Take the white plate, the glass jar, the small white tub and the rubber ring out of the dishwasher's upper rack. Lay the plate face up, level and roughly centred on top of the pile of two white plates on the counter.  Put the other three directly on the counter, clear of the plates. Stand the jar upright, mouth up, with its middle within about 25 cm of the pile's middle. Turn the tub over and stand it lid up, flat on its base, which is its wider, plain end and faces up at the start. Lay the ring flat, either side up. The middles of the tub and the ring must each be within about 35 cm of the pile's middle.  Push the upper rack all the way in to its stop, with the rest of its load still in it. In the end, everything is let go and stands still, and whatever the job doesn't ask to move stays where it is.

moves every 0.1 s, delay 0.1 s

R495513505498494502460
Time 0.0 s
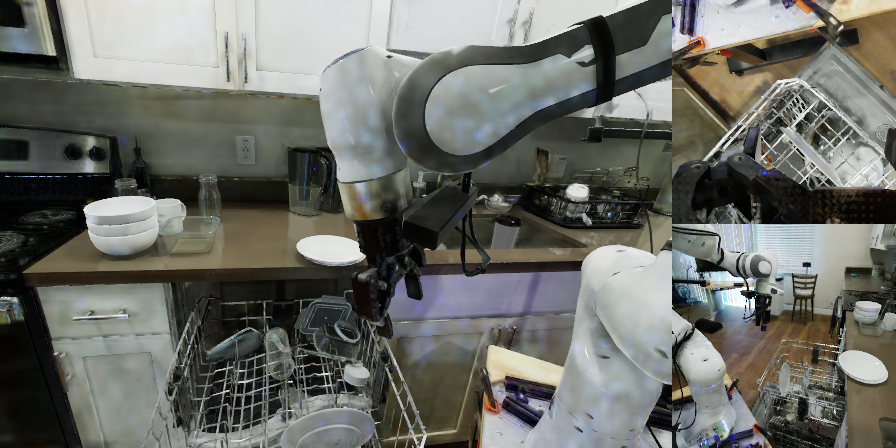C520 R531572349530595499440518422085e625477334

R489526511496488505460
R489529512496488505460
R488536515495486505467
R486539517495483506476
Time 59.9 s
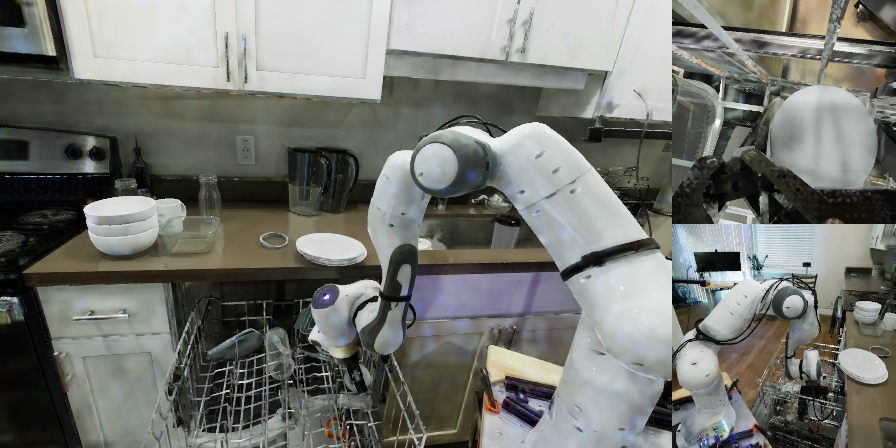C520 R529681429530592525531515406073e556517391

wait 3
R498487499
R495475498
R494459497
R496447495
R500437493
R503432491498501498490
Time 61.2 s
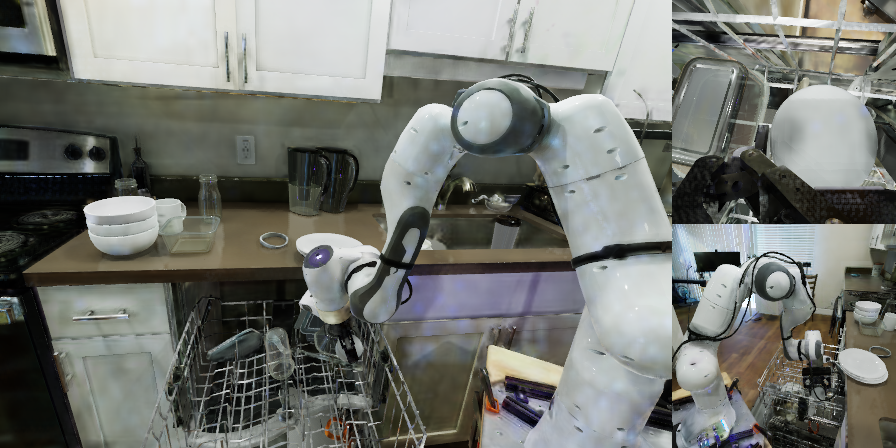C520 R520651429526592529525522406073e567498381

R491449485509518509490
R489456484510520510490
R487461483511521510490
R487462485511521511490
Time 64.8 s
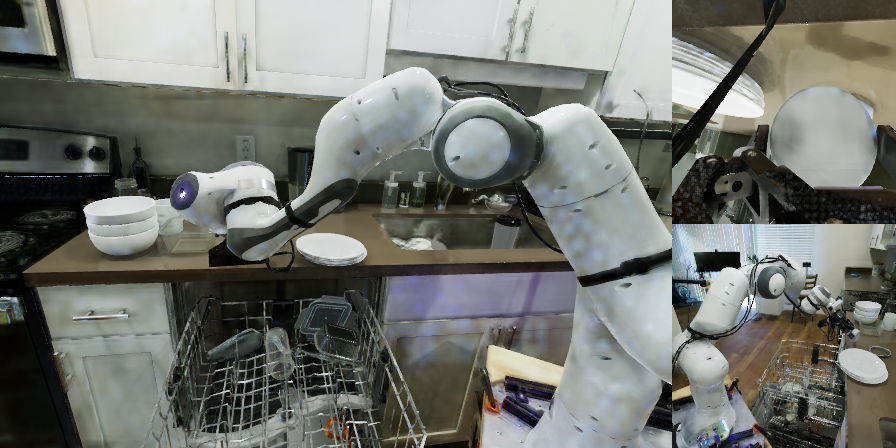C520 R462589458527556578404520519073e550508367

R498520513499502498490
R498517511499502498490
R499516509
R499517507
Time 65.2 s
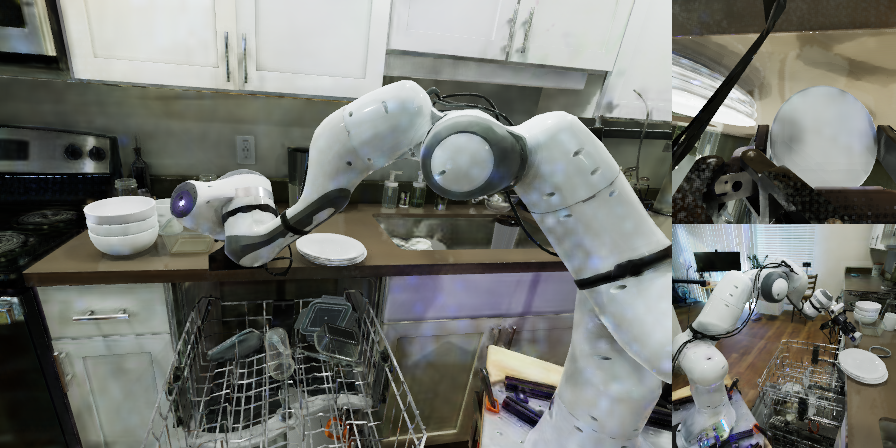C520 R461592460528555578404520521073e548512369

R499519506
R499520505
R499517505
R499514505
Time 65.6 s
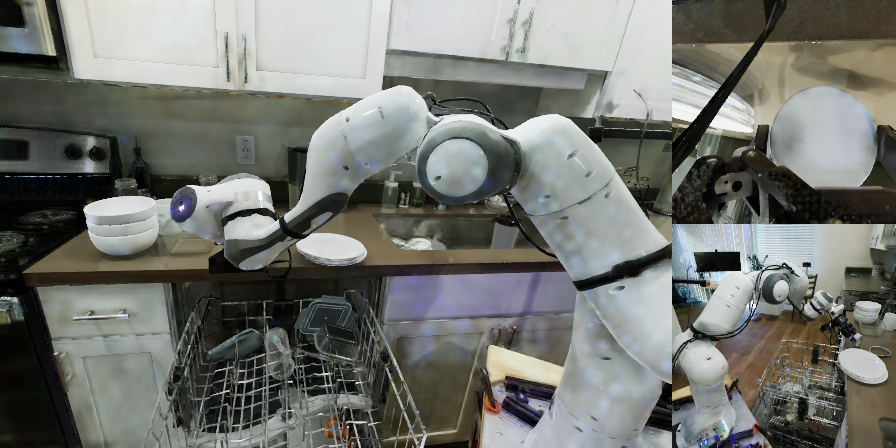C520 R461595461529555578404520521073e547513369

R499511505
R499510505
R499509504
R499507502
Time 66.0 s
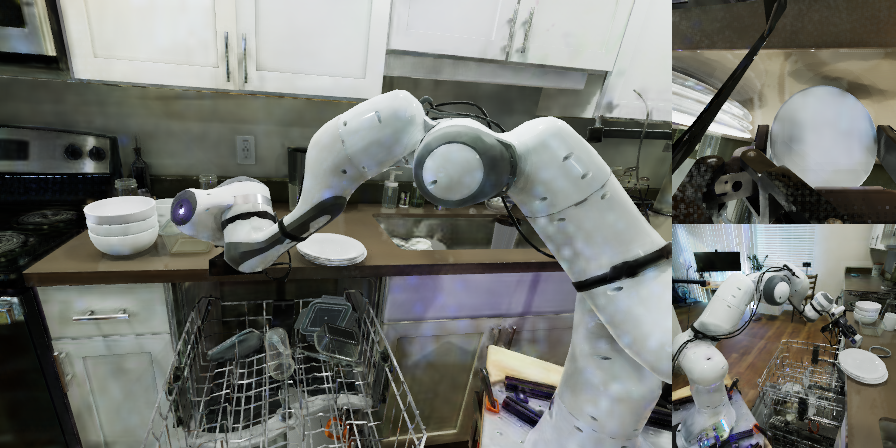C520 R461596462530555578405520522073e546515370

R499504500
R499501498
R500501497
R502501497
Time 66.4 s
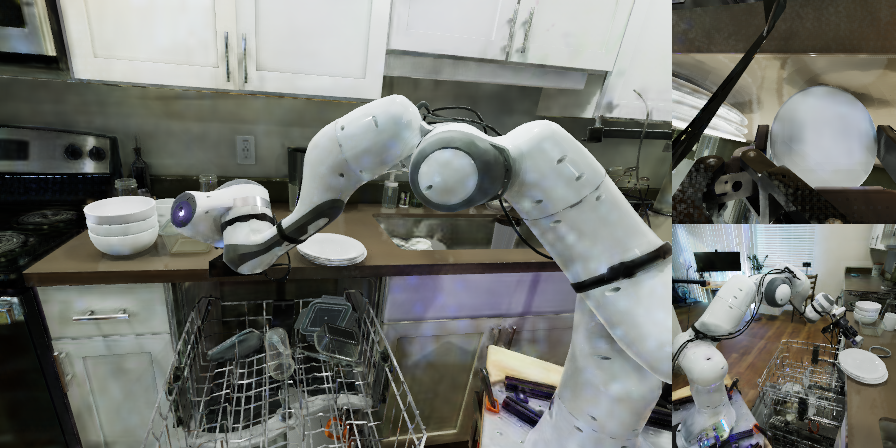C520 R461597462530555578405521521073e545516370

R502501498
R503501498
R503501498
R503501498
R503501498
R503501498
R503501498
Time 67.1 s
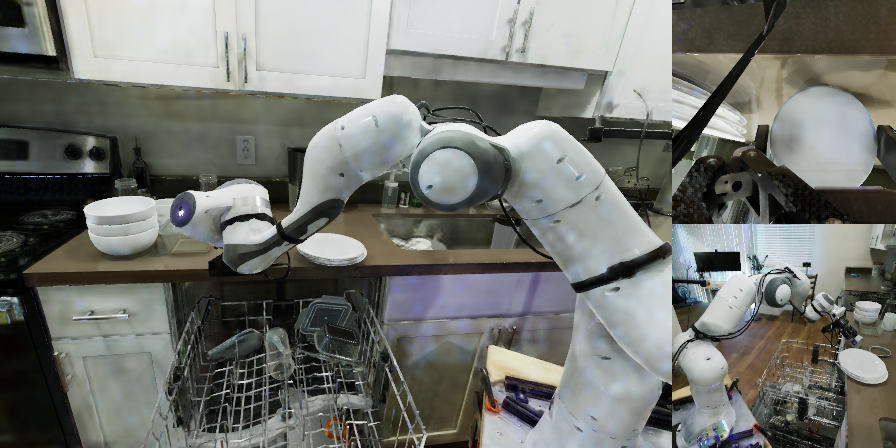C520 R461597462530555578405522521073e545516371

R502501499
R502501499
R502501499500500500514
R502501499500500500511
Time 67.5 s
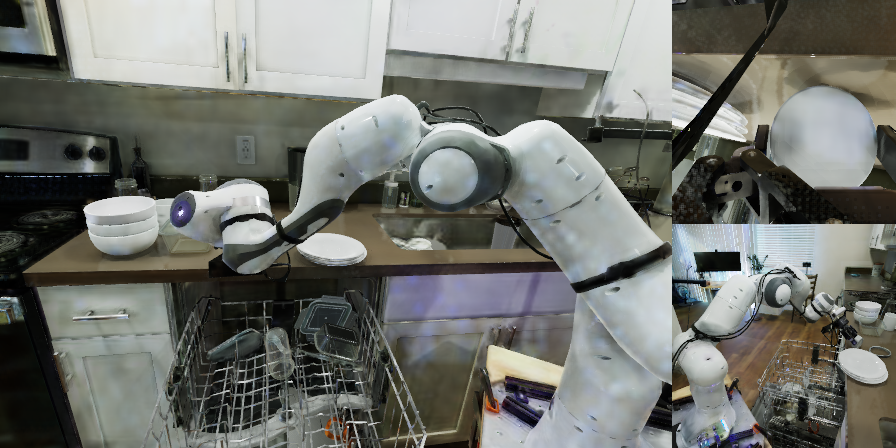C520 R461597462530555578405522521073e545516371

R502501499500500500511
R501500499500500500507
R500498500
R499497500
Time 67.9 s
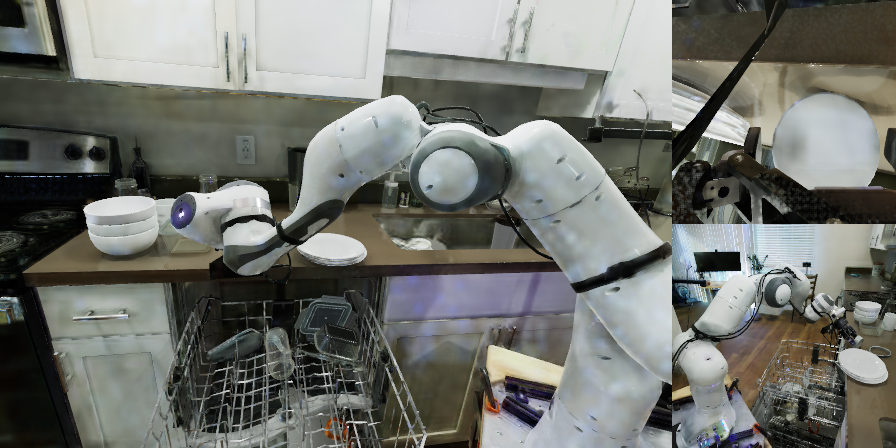C520 R461598462530556577405522521084e545516371

R499497500
R499497500
R499497500
R499497500
R499497500
R499498500493501503500
R499500499486503506500
R498501500480504509500
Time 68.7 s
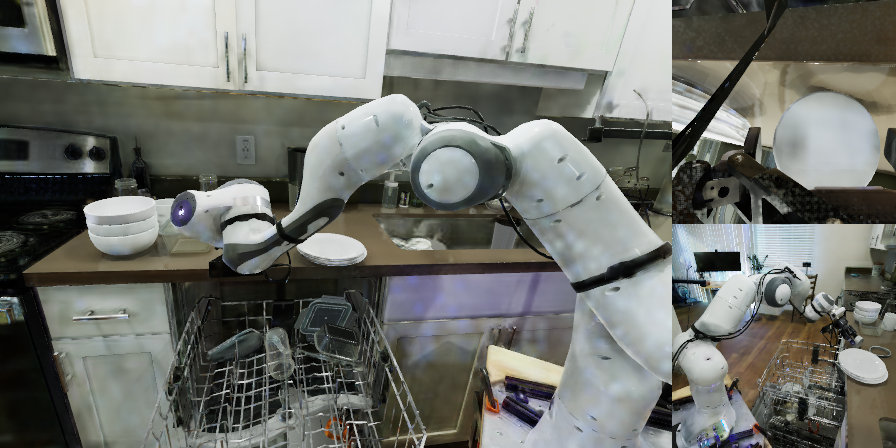C520 R462598461531559574405521522084e546515372

R496500502477504511500
R495501504476503512500
R495502503475503512500
R494504502475503511500
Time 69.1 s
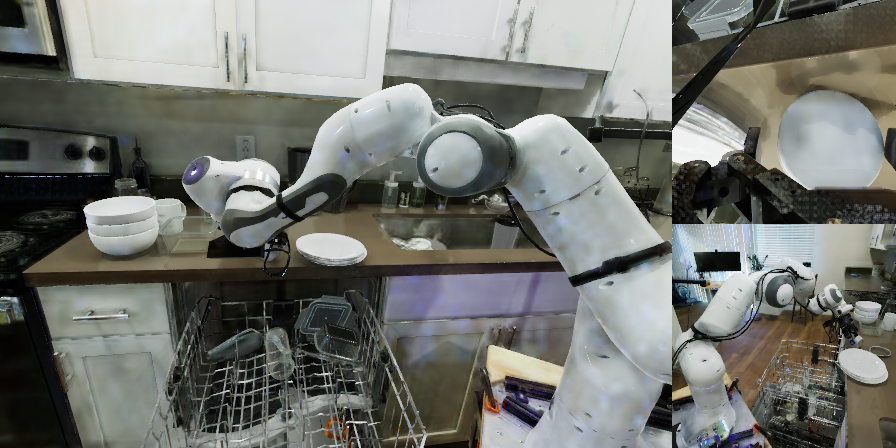C520 R462598460527578556404516524084e550513377

R493505501476503511500
R492505501476503512500
R493506501476504512500
R493506502476504512500
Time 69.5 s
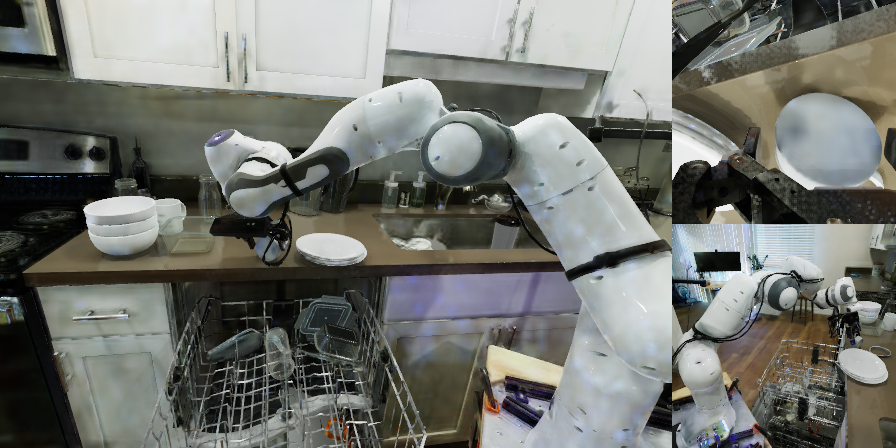C520 R462598459519592534404511525084e554512383

R494506503476504511500
R494508503476504510500
R494509503476504510500
R493510504475505510500
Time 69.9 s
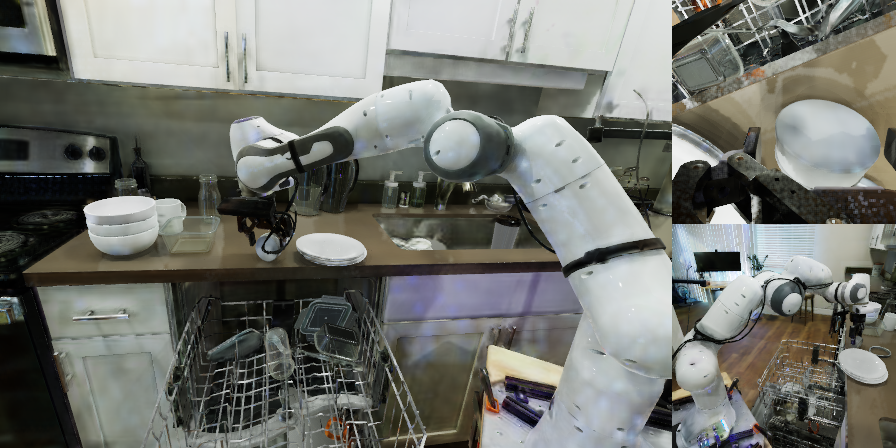C520 R461597458509599510404506528084e557514390

R493510504475505511500
R493510505475505511500
R494510505475505511500
R494509505475505511500
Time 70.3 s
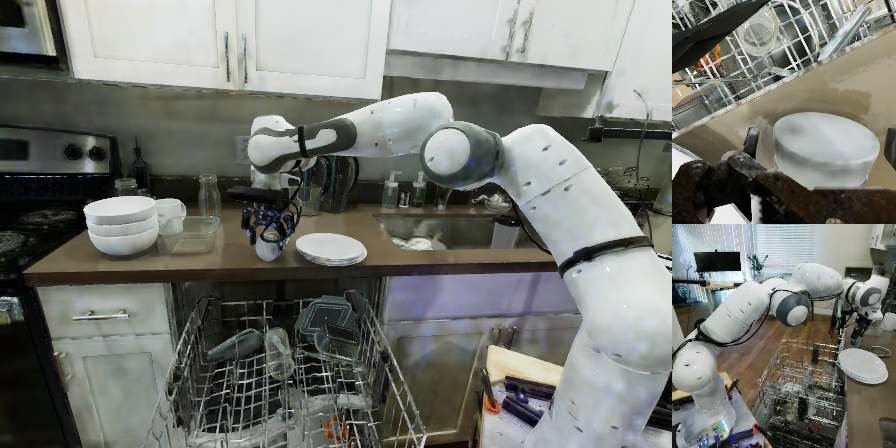C520 R461598457498599485405503532084e559520397

R494509506475505511500
R495509507482504508500
R495509508489503506500
R496509506495502503500
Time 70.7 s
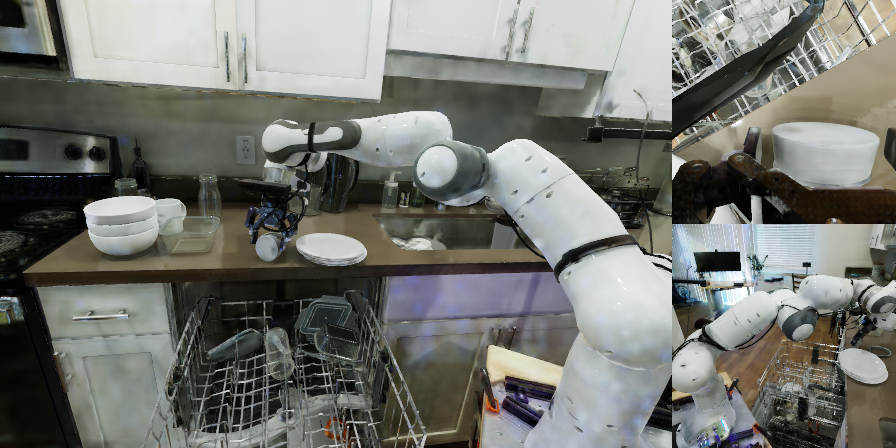C520 R460598458488594467406501535084e560528403

R497507504497501501500
R499506503
R500506505
R499507505
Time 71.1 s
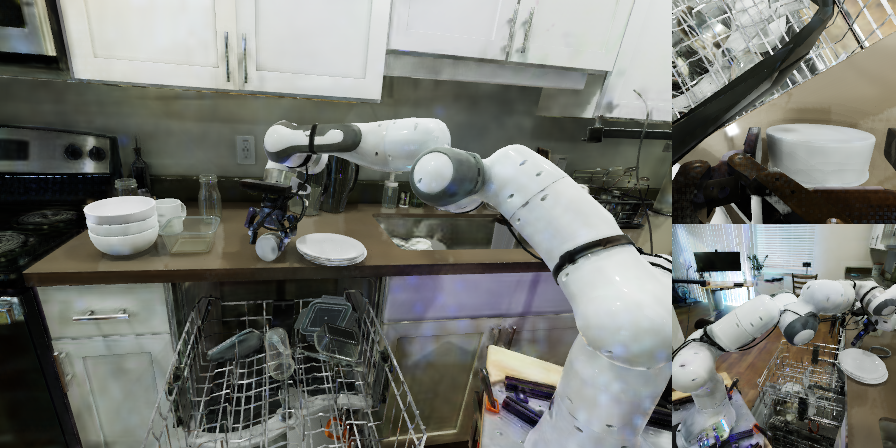C520 R459599457488593465406501535084e559532404

R499505505
R499502503
hold
R500498500
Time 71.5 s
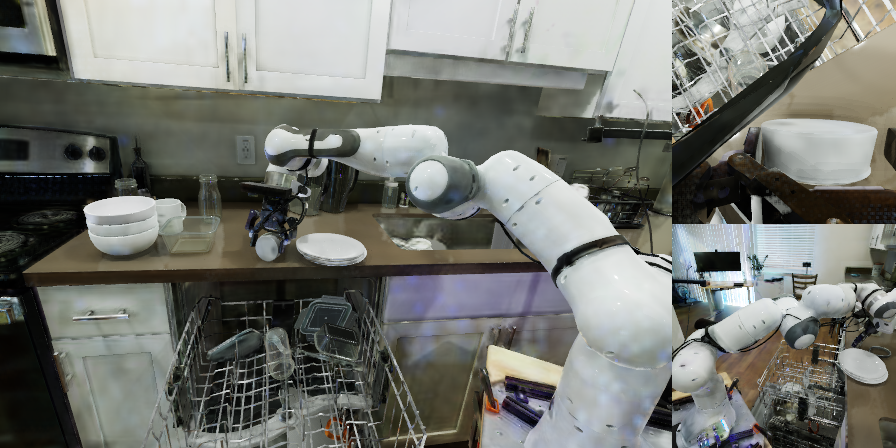C520 R459600458487592464407501536084e558535404

R501498500
hold
R502500500
R502500500
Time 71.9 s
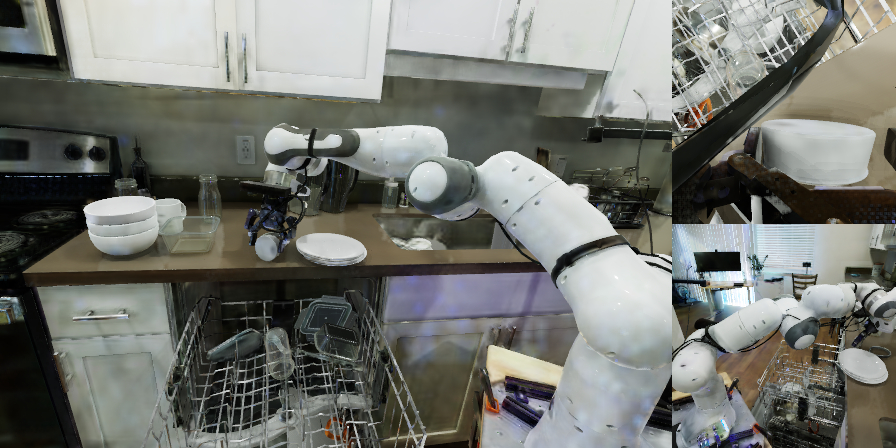C520 R459600459487592464407500536084e558535404

R502500500
hold
hold
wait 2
R501499499500500500460
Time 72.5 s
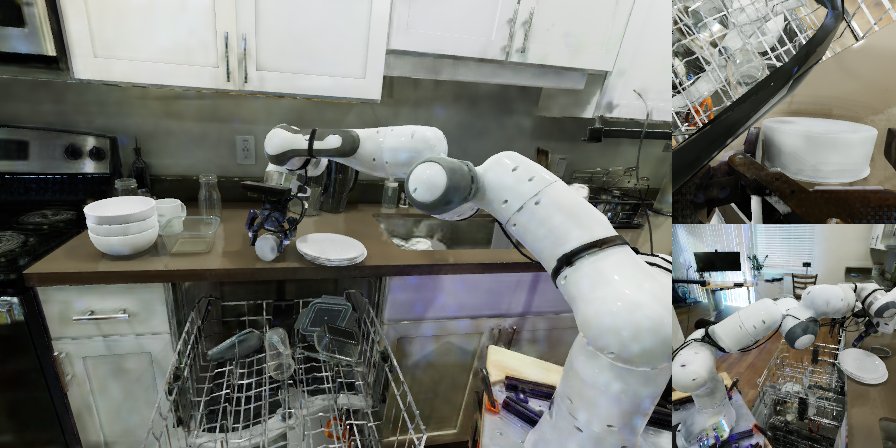C520 R459600459487593464407501536084e558535404

R501499499500500500460
R501499499500500500460
R501499499500500500460
R501500499500500500460
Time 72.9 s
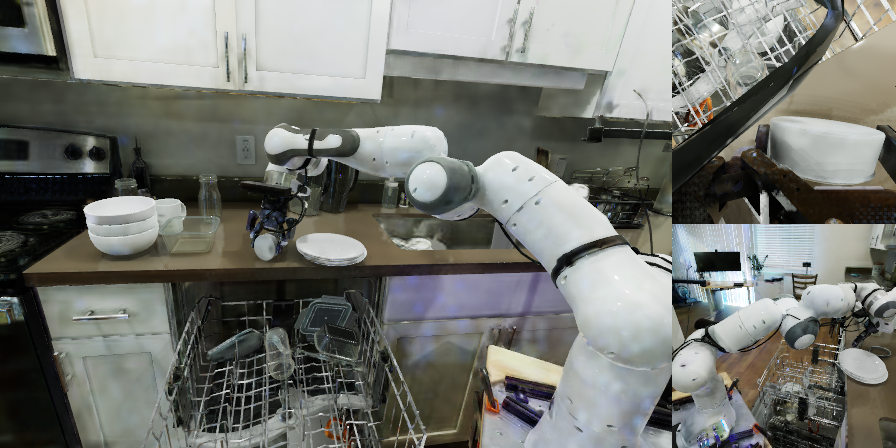C520 R459600459487592464407500536073e558535404

R501500499500500500460
hold
hold
hold
